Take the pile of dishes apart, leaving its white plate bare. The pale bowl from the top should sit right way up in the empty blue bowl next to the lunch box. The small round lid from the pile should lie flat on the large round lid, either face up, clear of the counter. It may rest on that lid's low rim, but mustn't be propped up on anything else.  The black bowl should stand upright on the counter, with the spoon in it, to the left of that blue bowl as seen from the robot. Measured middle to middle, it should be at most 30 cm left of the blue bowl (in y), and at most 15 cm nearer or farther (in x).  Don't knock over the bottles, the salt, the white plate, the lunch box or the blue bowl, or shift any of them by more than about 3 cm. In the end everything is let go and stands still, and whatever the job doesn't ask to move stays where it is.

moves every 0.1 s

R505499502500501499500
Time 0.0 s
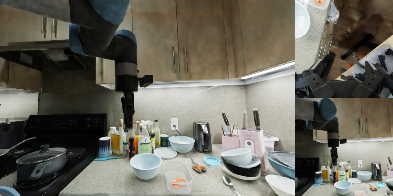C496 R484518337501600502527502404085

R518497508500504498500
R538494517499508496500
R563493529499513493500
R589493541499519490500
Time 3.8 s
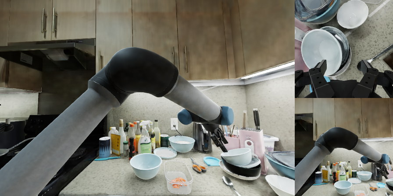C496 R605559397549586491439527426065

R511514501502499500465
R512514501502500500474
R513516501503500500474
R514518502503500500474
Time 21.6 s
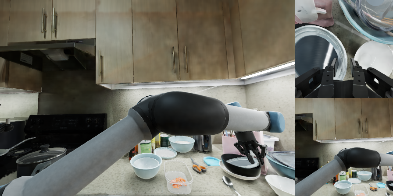C496 R634576388526596491538481410028

R501502500
hold
R501500500500500500472
R501499500500500500472
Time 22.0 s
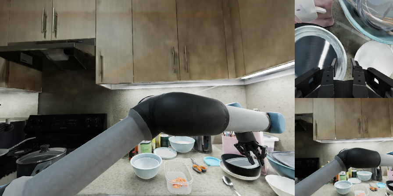C496 R635576388526596491538481410027

R500499500500500500472
hold
R499499500500500500487
R499499500500500500488
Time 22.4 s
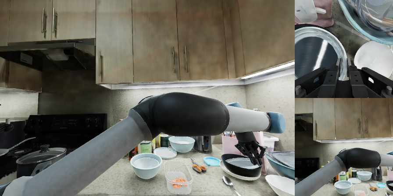C496 R635576388526596491538481410012

R499499500500500500488
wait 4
R499492500502500502490
R498484500504501504490
R497469500507501508490
R496456500510501512490
R485446496512502513490
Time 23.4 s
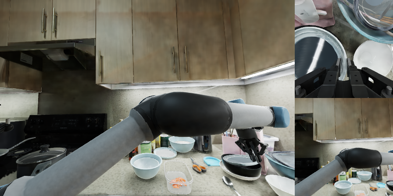C496 R634571388520598495539487409012

R473441493513502514490
R462444490512502513490
R454445488511501511490
R455452488509501509490
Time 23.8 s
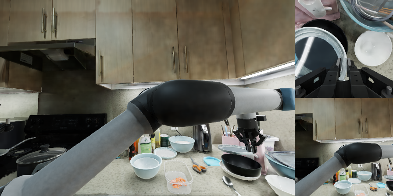C496 R626558386509600504538500408012

R458460489507501507490
R470471492505500505490
R480480495503500503490
R489487497
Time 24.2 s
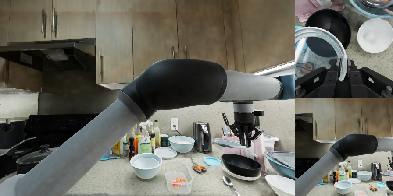C496 R618551384504600508538506408012

R494491499
R497494500
R498495500
R499496500
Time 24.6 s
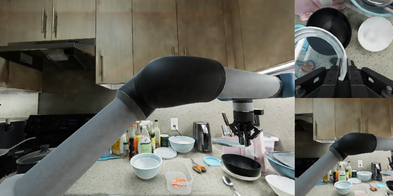C496 R617550383503600509538507408012

R500497500
hold
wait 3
R496501504
R485503516500503500490
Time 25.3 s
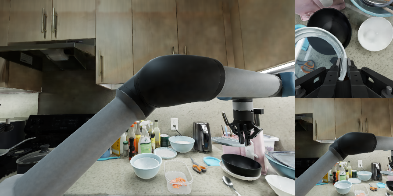C496 R617550384503600509537507408012

R467507533499505500490
R444511552498509499490
R420516569498512499490
R396520581497514498490
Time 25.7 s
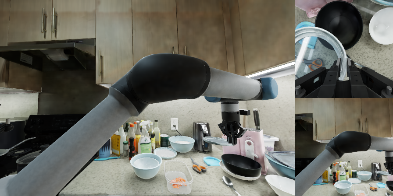C496 R609551392504600508533506406012

R413516565498512499490
R398519568498513498490
R384521566498514498490
R405517552499512498490
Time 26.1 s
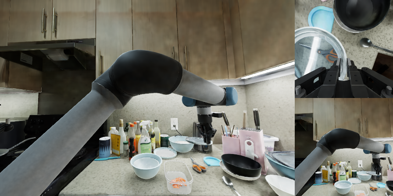C496 R585556409506600506522504403012

R389520552499513497490
R379521548499514497490
R402517536499511497490
R393519532500512497490
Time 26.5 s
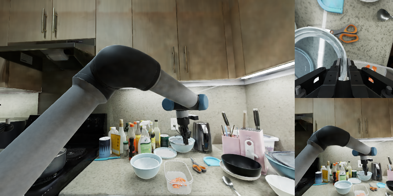C496 R556561422509600504510503401012

R392519526500512496490
R391519521501513496490
R400517516501512497490
R421514510501509497490
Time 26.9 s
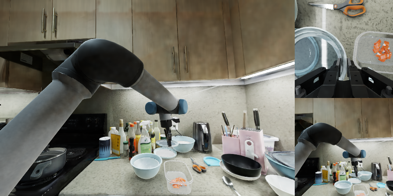C496 R531565427512599503500503400012

R447509506501506498490
R469506503500503499490
R483504502
R492502501
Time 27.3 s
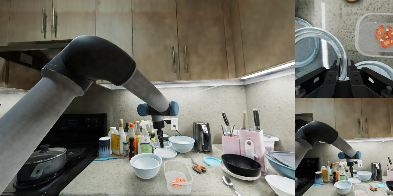C496 R522566428513599503496504400012

R495502501
R497501500
R498501500
hold
